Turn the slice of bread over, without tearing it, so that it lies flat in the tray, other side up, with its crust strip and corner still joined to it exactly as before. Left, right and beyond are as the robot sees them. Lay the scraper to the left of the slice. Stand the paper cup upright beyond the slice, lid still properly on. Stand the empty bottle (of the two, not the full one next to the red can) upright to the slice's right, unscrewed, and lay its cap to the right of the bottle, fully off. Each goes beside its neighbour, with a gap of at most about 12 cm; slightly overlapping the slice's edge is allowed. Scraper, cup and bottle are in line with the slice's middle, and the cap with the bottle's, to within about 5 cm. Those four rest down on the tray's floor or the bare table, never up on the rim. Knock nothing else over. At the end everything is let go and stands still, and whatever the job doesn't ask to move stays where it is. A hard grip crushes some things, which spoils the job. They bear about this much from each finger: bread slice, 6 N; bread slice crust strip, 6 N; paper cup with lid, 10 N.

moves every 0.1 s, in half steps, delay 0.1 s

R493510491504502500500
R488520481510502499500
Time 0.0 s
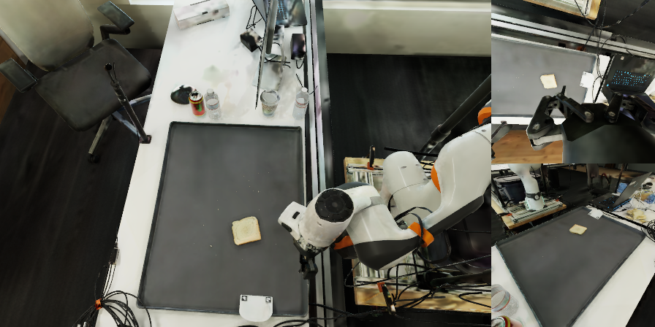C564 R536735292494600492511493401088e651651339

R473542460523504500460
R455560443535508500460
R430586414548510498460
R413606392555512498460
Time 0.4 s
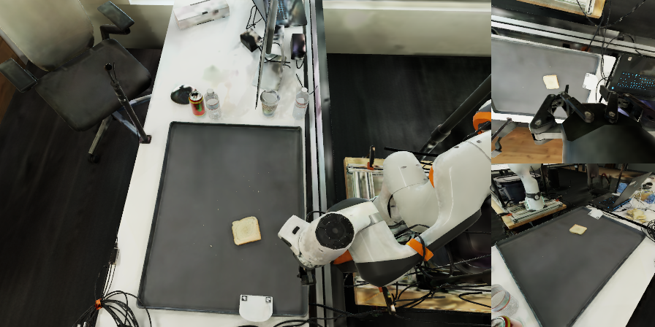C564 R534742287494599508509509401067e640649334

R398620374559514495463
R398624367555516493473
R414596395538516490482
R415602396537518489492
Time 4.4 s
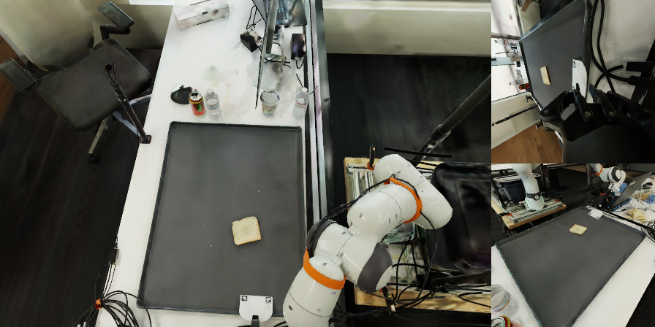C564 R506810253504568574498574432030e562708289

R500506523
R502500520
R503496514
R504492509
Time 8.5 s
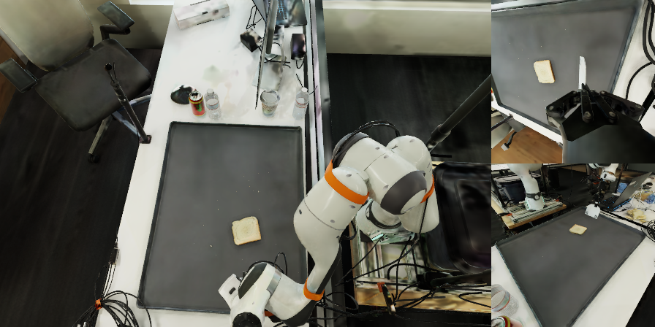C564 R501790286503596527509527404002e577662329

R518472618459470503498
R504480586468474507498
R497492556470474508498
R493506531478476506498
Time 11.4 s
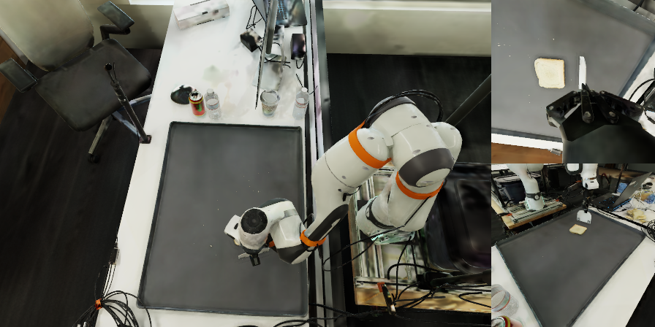C564 R503794307499600498525498403002e588654340

R501520498
R501520498
R500520496
R500518496
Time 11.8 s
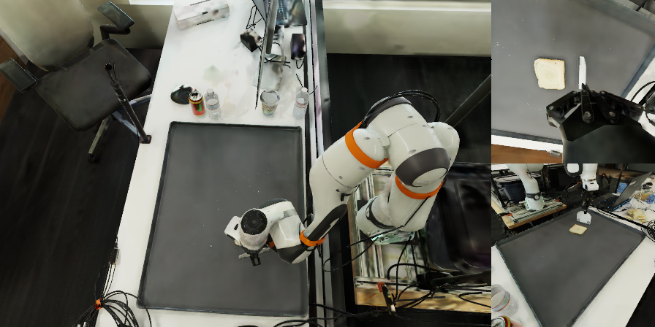C564 R503796307500600498526498403002e587655341

R500516496
R499514497
R499514497
R499512497
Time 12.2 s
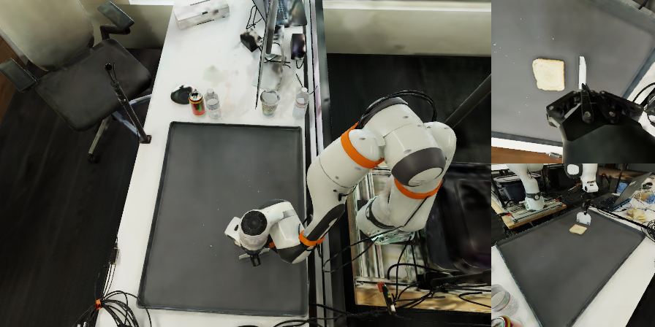C564 R503798307500600498526498403002e586655341

R499512497
R499512497
R499512497
R499512497
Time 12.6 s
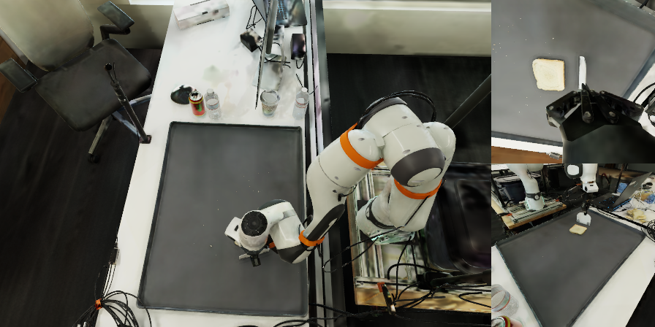C564 R503798307499600498526499403002e585655341

R499512497
R502512497
R502512497
R502512497
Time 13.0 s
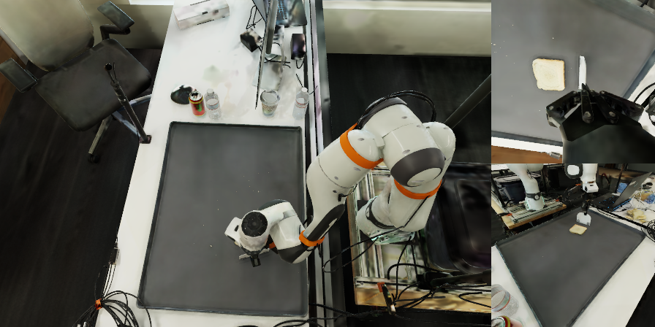C564 R503798307499600499526499403002e585656341

R502512497
R502512497
R502512497
R500512500
R499510502500502500498
R495508509
R492506514503502499498
R487502522504502500498
R484500530506502501498
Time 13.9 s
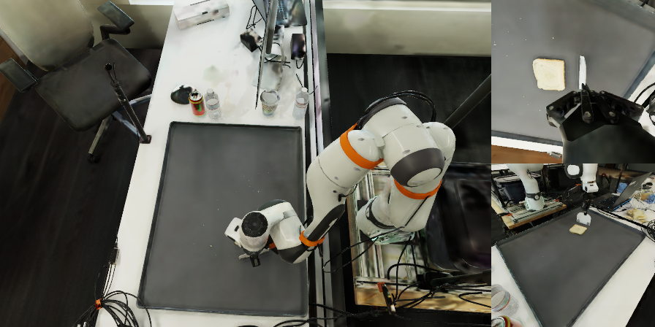C564 R502798307499600499526500403002e585656341

R479498539506504501498
R480496542507504500498
R483496541505504499498
R487496537
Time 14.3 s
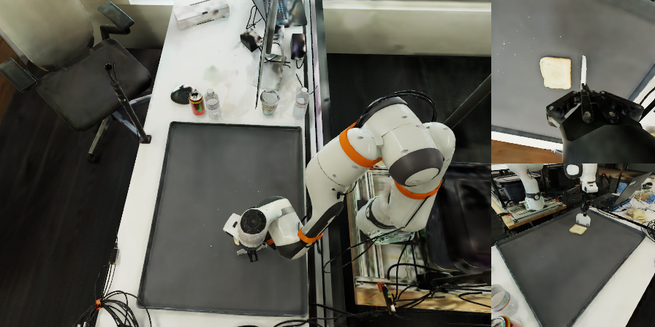C564 R500798313497600502525503403002e585656342

R490496536
R492496537
R489496542502502497498
R487496546502506497498
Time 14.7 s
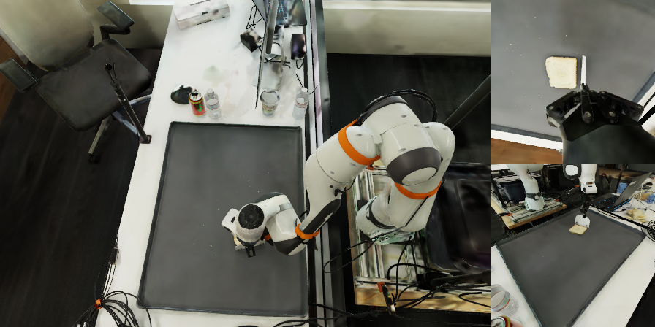C564 R498798317497600503522504403002e585656342

R484496551502514497498
R481496551502522497498
R481496551500532496498
R481494551500538496498
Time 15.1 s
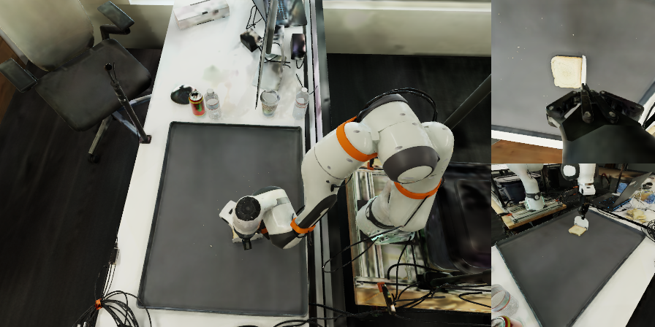C564 R495798324497600504513504401002e584656344

R484494554500536496498
R489494557500534496498
R496494558500524496498
R502494562499516495498
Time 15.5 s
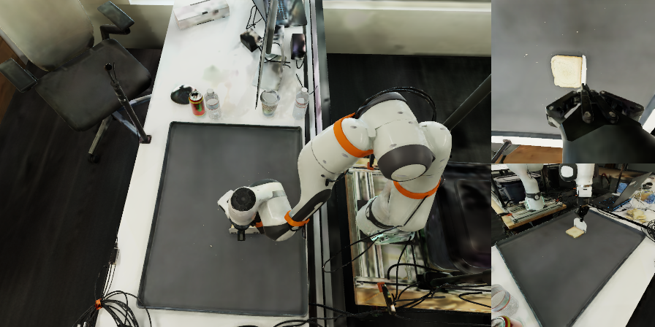C564 R493798332497600505498505400002e583657346

R506494564499510495498
R508494568498508496498
R511494572498504496498
R511494574
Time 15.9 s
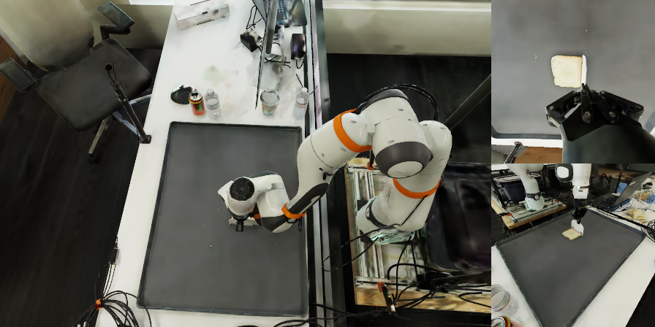C564 R492798341497600505493505400002e584657348

R513494575
R513494575
R513494575
R513492575
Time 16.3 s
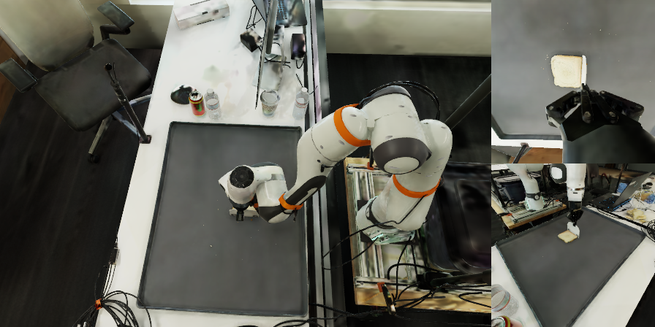C564 R493798351498600505493505400002e584657350

R514492574
R512492573
R513492568
R510492564
